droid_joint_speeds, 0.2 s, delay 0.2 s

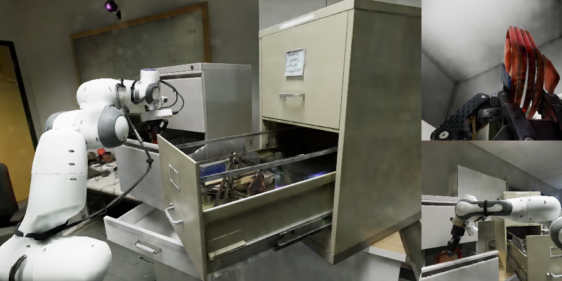R joints 26 22 -2 -69 8 108 -28, 660 339 333, 22 25 -94, -78 62 -1, 32. Camera -168 -551 589, 81 54 -24, 54 -84 -5

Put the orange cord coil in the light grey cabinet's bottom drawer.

[-0.01, 0.16, 0.01, -0.04, 0.00, 0.09, -0.03, 1.00]
